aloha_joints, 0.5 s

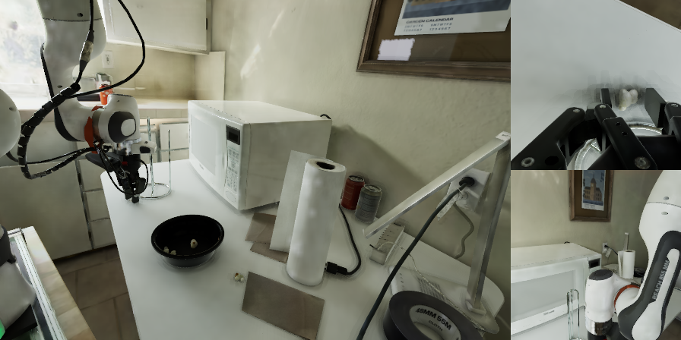R joints 39 24 -1 -140 -2 164 30, 373 298 14, -1 1 -100, -15 99 1, 39. Camera 55 -513 453, 72 60 -36, 66 -75 8
[0.673, 0.422, -0.013, -2.439, -0.027, 2.861, 0.523, 0.44]

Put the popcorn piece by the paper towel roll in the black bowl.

[0.693, 0.429, -0.028, -2.428, -0.036, 2.852, 0.537, 0.00]
